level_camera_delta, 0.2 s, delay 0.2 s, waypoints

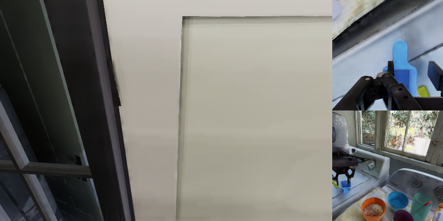R 866 910 1307, 0 100 1, -81 0 59, 50. Camera 1011, 0 48 88, 100 0 0

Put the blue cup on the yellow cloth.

R502501499500502501501
